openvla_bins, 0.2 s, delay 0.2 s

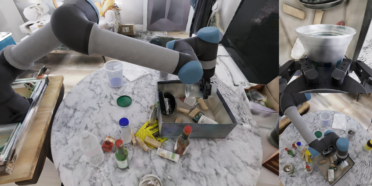R 316 -7 729, 21 74 64, 9 -67 74, 75. Camera 623, 0 -72 -69

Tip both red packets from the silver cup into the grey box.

128 128 128 128 128 128 225
